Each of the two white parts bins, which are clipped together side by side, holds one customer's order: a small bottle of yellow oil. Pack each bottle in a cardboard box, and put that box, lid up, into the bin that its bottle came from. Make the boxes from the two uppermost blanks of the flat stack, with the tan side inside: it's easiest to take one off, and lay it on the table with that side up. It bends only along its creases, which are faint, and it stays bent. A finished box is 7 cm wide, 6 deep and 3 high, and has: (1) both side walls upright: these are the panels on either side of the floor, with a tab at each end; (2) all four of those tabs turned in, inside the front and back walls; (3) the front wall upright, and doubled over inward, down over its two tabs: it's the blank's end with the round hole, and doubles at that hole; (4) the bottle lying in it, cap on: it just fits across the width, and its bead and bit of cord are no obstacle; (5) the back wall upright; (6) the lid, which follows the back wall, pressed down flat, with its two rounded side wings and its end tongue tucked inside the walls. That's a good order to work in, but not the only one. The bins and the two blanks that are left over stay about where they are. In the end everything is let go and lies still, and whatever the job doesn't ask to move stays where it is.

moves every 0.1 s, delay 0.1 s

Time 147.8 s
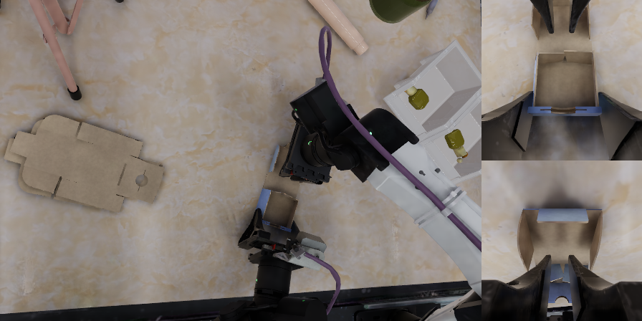C576 R564671255498600501595502468021 L558671234529535589595501468071

R502508503497500499500
R502508503497500499500
R502508503
R502506501
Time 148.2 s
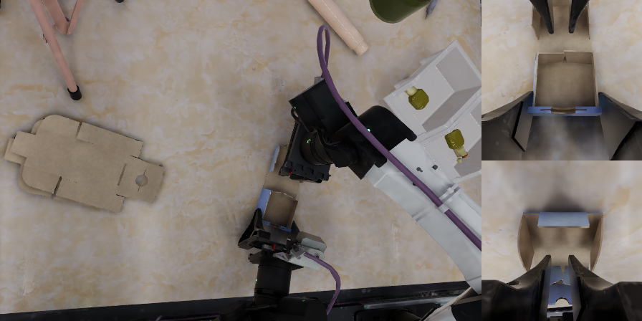C576 R564672255499600499595501468021 L558671234529535589595501468071

R501502500
hold
R499498501
hold
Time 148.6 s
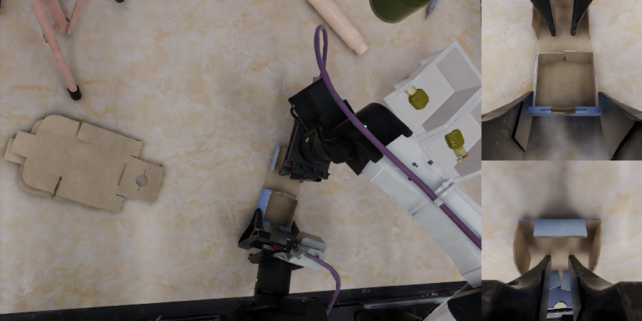C576 R564673255499600498595500468021 L558671234529535589595501468071

hold
hold
hold
R501501500500500500509
R501501500500500500509
